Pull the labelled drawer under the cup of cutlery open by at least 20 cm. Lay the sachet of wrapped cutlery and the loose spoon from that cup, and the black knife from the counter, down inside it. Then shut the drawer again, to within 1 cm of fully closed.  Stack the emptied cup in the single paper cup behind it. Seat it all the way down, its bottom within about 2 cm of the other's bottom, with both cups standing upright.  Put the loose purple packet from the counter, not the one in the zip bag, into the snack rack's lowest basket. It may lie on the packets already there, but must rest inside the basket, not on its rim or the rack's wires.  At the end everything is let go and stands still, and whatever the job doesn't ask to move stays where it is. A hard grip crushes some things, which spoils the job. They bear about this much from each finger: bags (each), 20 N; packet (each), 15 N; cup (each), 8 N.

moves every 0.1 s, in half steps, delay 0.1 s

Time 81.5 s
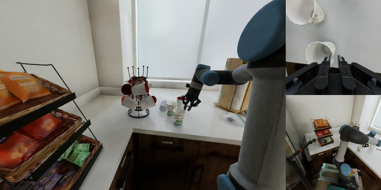C521 R579598431480598504596521484018

R491528494
R494514495
R496508495
R498502497
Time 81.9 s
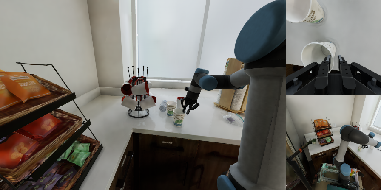C521 R577602431480598504596521484018

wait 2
R501496502
R501496502
R501496502
R501496502
R501496502
R501496502
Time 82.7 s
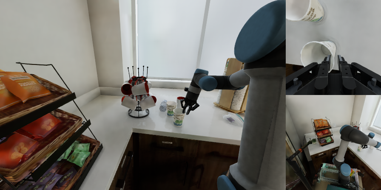C521 R577603430480598503596521484018

R501496502
R501496502
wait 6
R500502500500500500488
R500502500500500500488
R500502500500500500488
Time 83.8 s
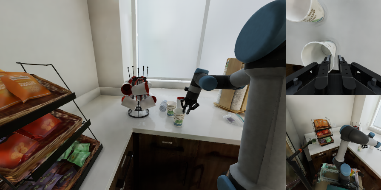C521 R577602430480598503596521484018

hold
hold
hold
hold
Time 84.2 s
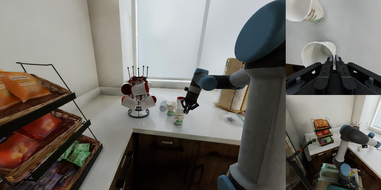C521 R577602430480598504596521484006

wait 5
R500496500
R500492500
R500472500
R500452500
R500414500
R501382502
R497356522
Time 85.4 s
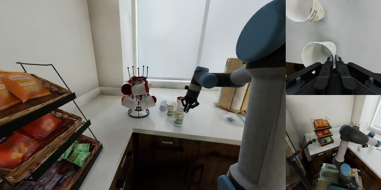C521 R577598430480598503596521484006

R494340542
R487346579
R479356610
R481396596
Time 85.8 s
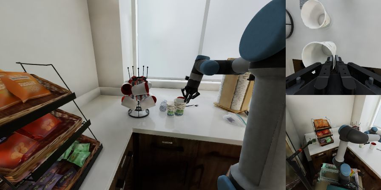C521 R577581435480598503596521484006

R477406611
R476410619
R474404636
R470398649
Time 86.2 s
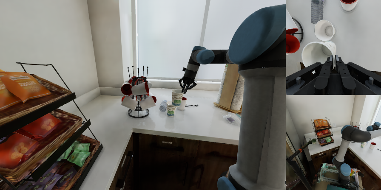C521 R575569448480598503596521484006

R475420618
R479446580
R486468545
R491484522
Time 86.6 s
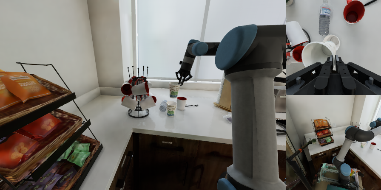C521 R572559463480598504596521484006

R493492510
R495496504
R496498501
hold
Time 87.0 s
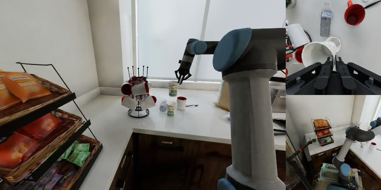C521 R572558465480598504596521484006

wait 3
R500524503
R500584510
R501660514
R500728510
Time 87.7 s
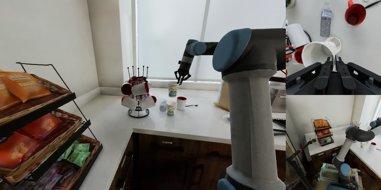C521 R571561466480598504596521484006

R499756498
R497706492
R497666485
R498604487
